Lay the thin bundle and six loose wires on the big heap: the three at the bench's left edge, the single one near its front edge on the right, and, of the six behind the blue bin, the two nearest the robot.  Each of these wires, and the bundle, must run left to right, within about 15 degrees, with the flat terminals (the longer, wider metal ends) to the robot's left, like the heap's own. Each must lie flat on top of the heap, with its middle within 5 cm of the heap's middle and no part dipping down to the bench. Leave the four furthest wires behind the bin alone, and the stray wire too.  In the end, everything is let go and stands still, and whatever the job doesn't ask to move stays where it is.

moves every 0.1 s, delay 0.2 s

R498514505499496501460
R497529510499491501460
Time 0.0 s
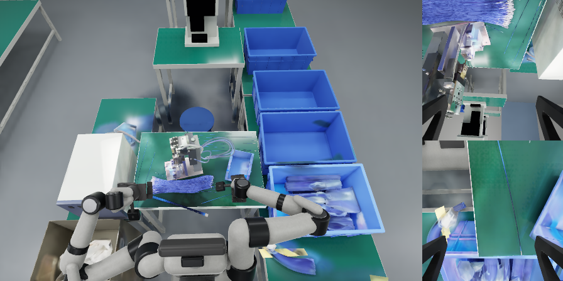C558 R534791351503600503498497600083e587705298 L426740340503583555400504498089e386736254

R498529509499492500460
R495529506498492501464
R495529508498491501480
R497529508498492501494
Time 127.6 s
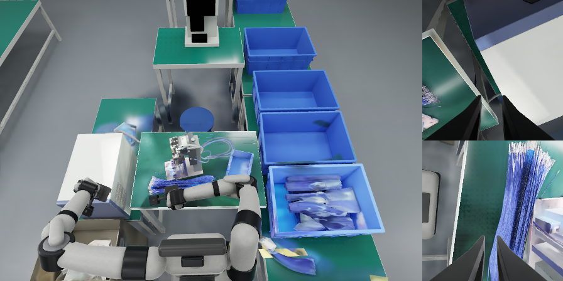C558 R449794347473592529480465592012e537727334 L370778347485595529408476530020e394681270

done
